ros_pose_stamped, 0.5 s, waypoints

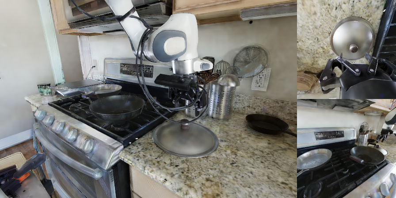R 590 -184 112, 16 -2 -99, 12 99 0, 88. Camera 69 -421 359, 73 61 -32, 63 -77 -2
pose: {position: {x: 0.5902, y: -0.1840, z: 0.1115}, orientation: {x: 0.060, y: 0.995, z: -0.005, w: 0.082}}
gripper: {position: 0.0878}

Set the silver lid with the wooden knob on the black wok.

pose: {position: {x: 0.5942, y: -0.1777, z: 0.0621}, orientation: {x: 0.060, y: 0.995, z: -0.004, w: 0.081}}
